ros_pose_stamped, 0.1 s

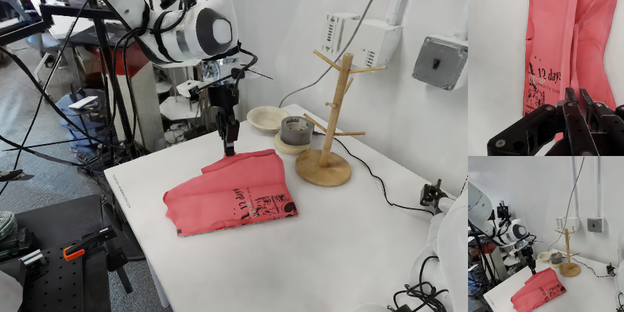R 530 176 140, -4 -35 -94, 7 93 -35, 9. Camera 306 -406 602, 30 74 -61, 93 -38 0
pose: {position: {x: 0.5295, y: 0.1763, z: 0.1401}, orientation: {x: -0.036, y: -0.983, z: 0.177, w: 0.014}}
gripper: {position: 0.0091}

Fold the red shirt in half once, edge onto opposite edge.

pose: {position: {x: 0.5451, y: 0.2047, z: 0.0916}, orientation: {x: -0.037, y: -0.978, z: 0.207, w: 0.011}}
gripper: {position: 0.0003}
